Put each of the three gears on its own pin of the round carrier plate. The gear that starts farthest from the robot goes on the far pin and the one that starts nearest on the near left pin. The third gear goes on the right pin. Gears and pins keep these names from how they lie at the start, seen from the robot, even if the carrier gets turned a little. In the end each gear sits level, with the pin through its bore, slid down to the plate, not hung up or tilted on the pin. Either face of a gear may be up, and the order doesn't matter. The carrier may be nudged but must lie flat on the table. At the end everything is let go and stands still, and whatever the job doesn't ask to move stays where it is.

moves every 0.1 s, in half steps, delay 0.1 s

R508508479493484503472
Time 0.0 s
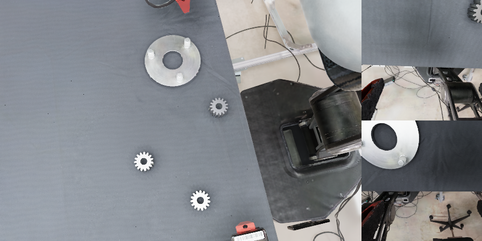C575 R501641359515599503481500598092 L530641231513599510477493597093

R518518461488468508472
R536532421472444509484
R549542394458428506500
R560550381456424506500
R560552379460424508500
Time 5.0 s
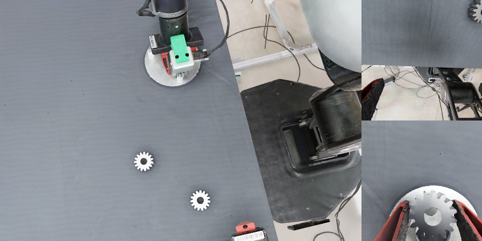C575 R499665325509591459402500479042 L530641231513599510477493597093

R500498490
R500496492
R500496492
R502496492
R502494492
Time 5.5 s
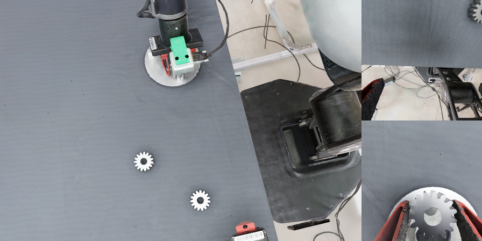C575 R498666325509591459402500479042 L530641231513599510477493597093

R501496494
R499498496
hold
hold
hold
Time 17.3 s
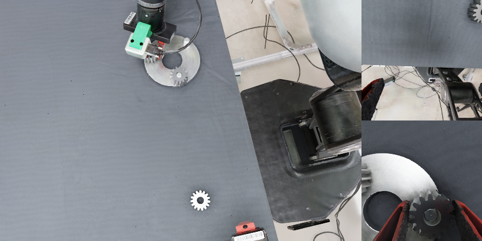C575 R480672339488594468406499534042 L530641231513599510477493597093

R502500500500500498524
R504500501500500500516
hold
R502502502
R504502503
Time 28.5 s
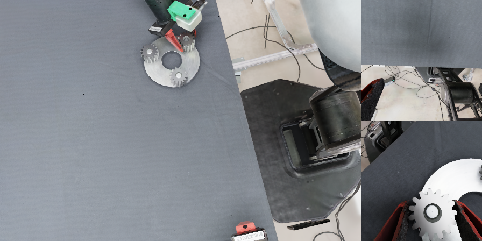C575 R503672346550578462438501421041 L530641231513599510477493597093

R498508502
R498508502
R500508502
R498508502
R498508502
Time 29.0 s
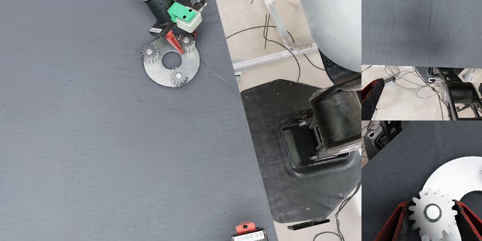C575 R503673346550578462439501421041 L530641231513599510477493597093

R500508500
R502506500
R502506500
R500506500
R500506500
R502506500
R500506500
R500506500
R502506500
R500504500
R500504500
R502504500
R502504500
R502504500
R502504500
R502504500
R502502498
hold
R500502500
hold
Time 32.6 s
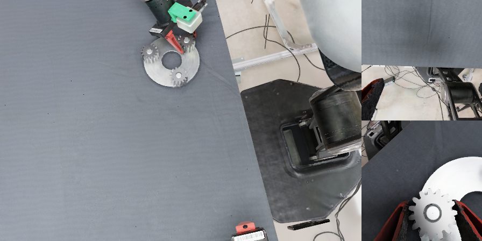C575 R503673346549578462439501421041 L530641231513599510477493597093

R500498498
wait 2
R498496498
R498496498
R498496500
R496496499
R496496501
R496496501
R495498503
R495498503
R495496503
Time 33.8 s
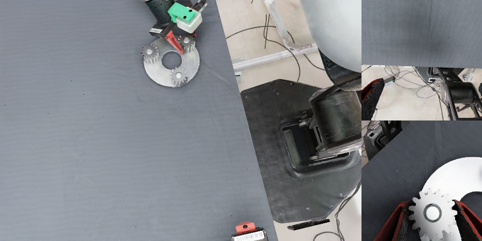C575 R503673346550578462439501421041 L530641231513599510477493597093

R497496506
R497496506
R497498506
R497498506
R499498506
R499498504
R501498504
R502498502
R504498503
R504498503
R502498502
R502500500
hold
R502500500
R502498500
R502498500
R500500498
hold
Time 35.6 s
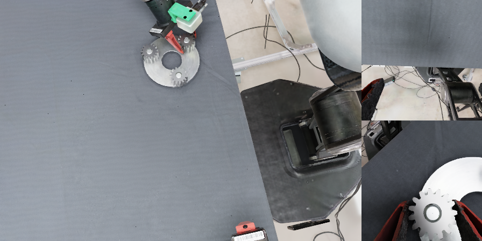C575 R503673346549578462439501421041 L530641231513599510477493597093

R500500498
R498498498
hold
R496500499
R496498499
R496498497
R496498499
R494498499
R494498501
R494500501
R496500501
R493500503
R495498503
R495500503
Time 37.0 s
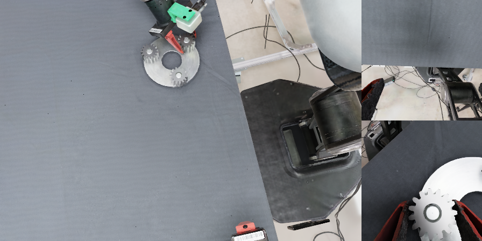C575 R503673346550578462439501421041 L530641231513599510477493597093

R497500504
R497498504
R497500504
hold
R500500502
hold
R502500502
R502500500
R504500501
R504502501
R502502500
hold
R502502498
R502502498
R503502496
R501502496
hold
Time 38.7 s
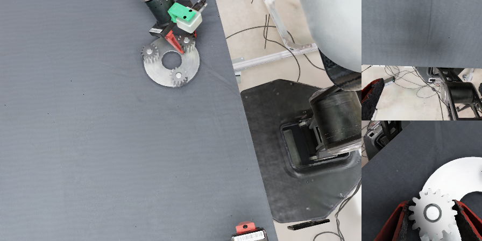C575 R503673346550578462439501421041 L530641231513599510477493597093

hold
R501500496
R501500496
R498500498
hold
R498500498
R496500497
R496500497
R496500499
R496500499
R496500501
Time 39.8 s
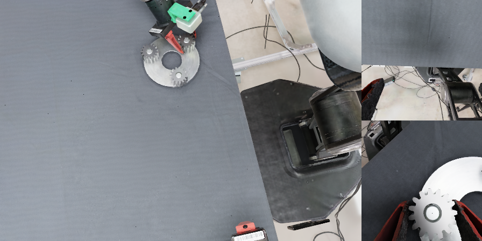C575 R503673346550578462439501421041 L530641231513599510477493597093

R496498501
R495498503
R497500504
R499500504
R499500506
R499500506
R499500506
R501500506
R501500504
R501500504
R504500503
R504500503
R504500501
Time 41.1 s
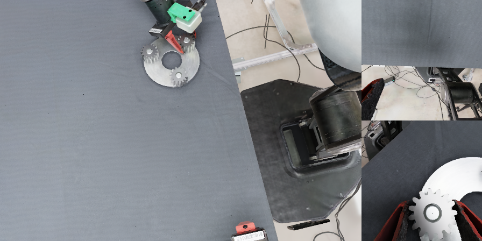C575 R503673346550578462439501421041 L530641231513599510477493597093

R504500501
hold
R504500499
R504500499
R502500498
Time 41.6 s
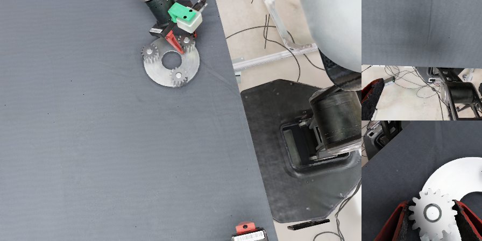C575 R503673346549578462439500421041 L530641231513599510477493597093

R503500496
R503500496
R501500496
hold
R498500498
hold
R498500498
R498498498
R496498497
R496498497
R494500499
R494500499
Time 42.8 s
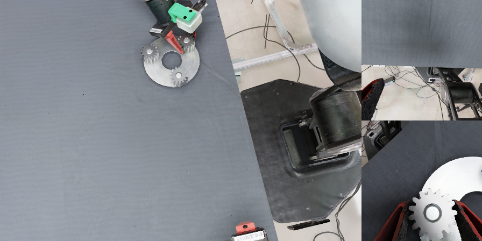C575 R503673346549578462438501421041 L530641231513599510477493597093

R494500499
R494498501
R494498501
R494498501
R496500501
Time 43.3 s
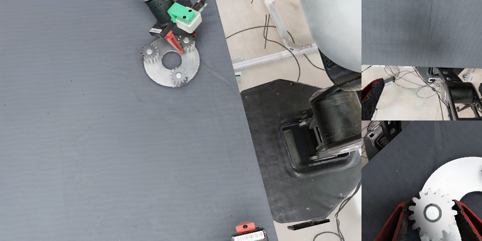C575 R503673346550578462438501421041 L530641231513599510477493597093

R499500504
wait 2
R502500502
hold
R504500503
hold
R502500500
hold
R502502500
R502502498
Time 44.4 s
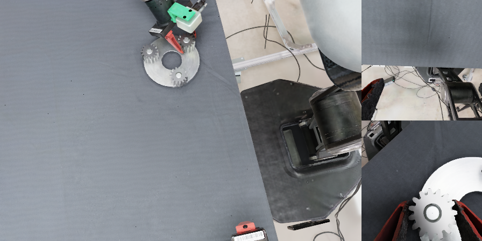C575 R503673346550578462439501421041 L530641231513599510477493597093

hold
R504502499
hold
R502500498
hold
hold
R500500500
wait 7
R500498500500500500524
R500498500500500500524
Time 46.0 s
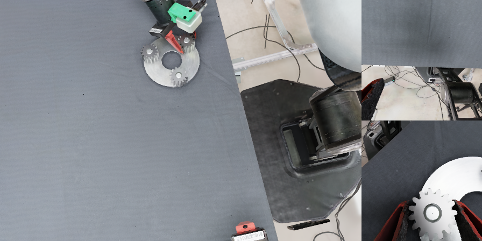C575 R503673346549578462438501421045 L530641231513599510477493597093

R500496500500500500516
hold
hold
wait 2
R498476498
R494452499
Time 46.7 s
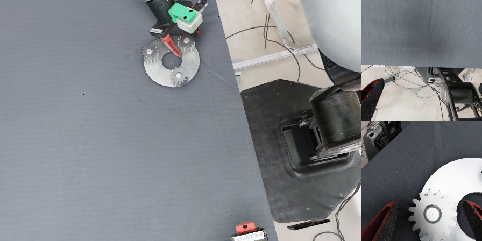C575 R503673346550578462439501421064 L530641231513599510477493597093

R465420493
R439402490
R431422486
R439450488
R457474492
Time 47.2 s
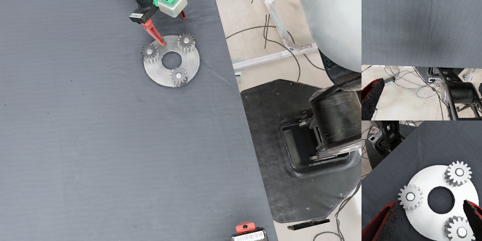C575 R494655343550578462438501421064 L530641231513599510477493597093

R471484490
R487494495
R492498498
R496500501
R496500501
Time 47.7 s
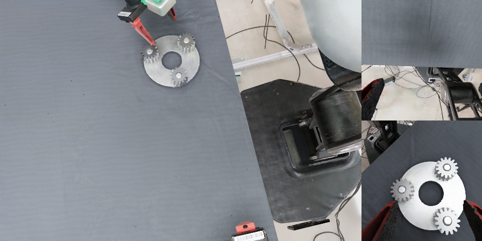C575 R489652342549578462438501421064 L530641231513599510477493597093

hold
hold
hold
hold
hold
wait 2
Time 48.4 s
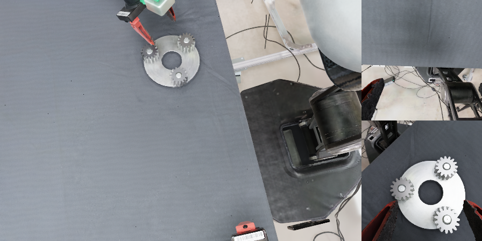C575 R489652342549578462438501421064 L530641231513599510477493597093

hold
hold
hold
hold
hold
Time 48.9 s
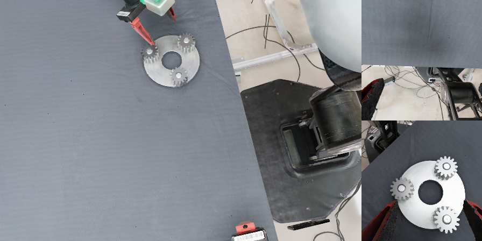C575 R489652342549578462438501421064 L530641231513599510477493597093

hold
hold
hold
hold
hold
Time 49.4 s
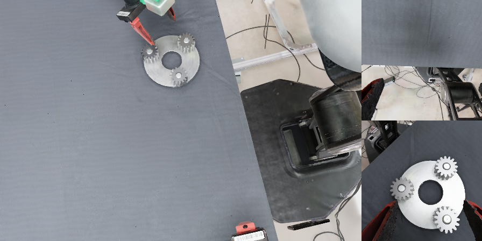C575 R489652342549578462438501421064 L530641231513599510477493597093

done
